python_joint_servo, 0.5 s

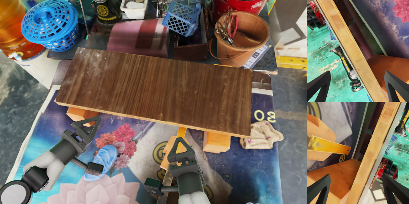R joints 27 69 -42 -148 -91 39 -20, 330 -101 130, 86 22 -47, 38 34 86, 72. L joints 43 83 2 -148 -69 18 -5, 361 163 140, 84 -37 -39, -18 49 -86, 74. Camera 211 -89 727, 38 14 -91, 16 -98 -8
right.servo_j([0.466, 1.209, -0.731, -2.584, -1.593, 0.677, -0.349])
right.gripper.move(0.072)
left.servo_j([0.744, 1.449, 0.027, -2.580, -1.198, 0.320, -0.089])
left.gripper.move(0.074)

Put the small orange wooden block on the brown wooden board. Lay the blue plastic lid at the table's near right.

right.servo_j([-0.205, 1.422, -1.262, -2.608, -1.449, 0.543, -0.625])
right.gripper.move(0.081)
left.servo_j([0.175, 1.765, -0.480, -2.608, -1.254, 0.084, -0.274])
left.gripper.move(0.082)
